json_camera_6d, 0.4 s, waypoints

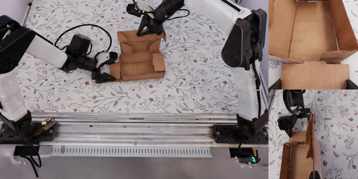R 21 -218 757, -69 45 57, -7 -82 57, 2. L -92 -81 854, 81 20 55, 9 89 -44, 81. Camera 750, 2 -45 -90
{"right": {"position": [0.021, -0.218, 0.757], "rotation": [-0.725, -0.350, -0.594, -0.070, -0.820, 0.569], "gripper": 0.002}, "left": {"position": [-0.092, -0.081, 0.854], "rotation": [0.581, -0.406, -0.706, 0.085, 0.892, -0.444], "gripper": 0.081}}

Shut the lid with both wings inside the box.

{"right": {"position": [0.024, -0.220, 0.757], "rotation": [-0.713, -0.366, -0.599, -0.084, -0.803, 0.590], "gripper": 0.001}, "left": {"position": [-0.092, -0.081, 0.854], "rotation": [0.580, -0.405, -0.707, 0.084, 0.893, -0.442], "gripper": 0.070}}
